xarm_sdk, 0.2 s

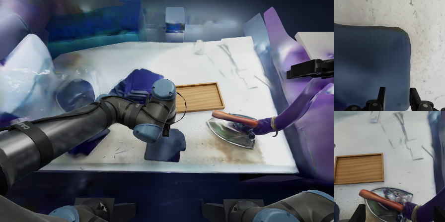R 371 -358 438, 50 2 -87, 2 -100 -1, 88. L 371 10 61, 0 0 -100, 100 -4 0, 35. Camera 84 -2 771, 47 1 -88, 1 -100 -1
right.set_servo_cartesian([371.5, -358.0, 438.5, -179.4, -30.0, 1.0])
right.set_gripper_position(850)
left.set_servo_cartesian([371.3, 10.3, 60.6, -179.8, -0.2, 87.9])
left.set_gripper_position(344)

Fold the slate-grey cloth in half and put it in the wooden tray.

left.set_servo_cartesian([390.7, 8.5, 31.6, -179.8, -0.1, 88.0])
left.set_gripper_position(287)
